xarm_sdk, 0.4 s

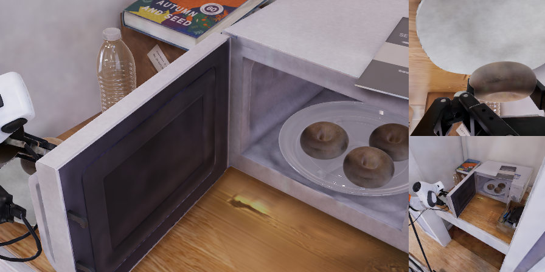R 604 314 69, 69 13 -71, -18 98 0, 65. Camera 117 -334 641, 66 48 -57, 59 -81 0
arm.set_servo_cartesian([603.5, 314.5, 68.6, 179.9, 44.6, -169.8])
arm.set_gripper_position(630)

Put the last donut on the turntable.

arm.set_servo_cartesian([618.4, 315.2, 161.5, 179.9, 46.7, -166.4])
arm.set_gripper_position(240)
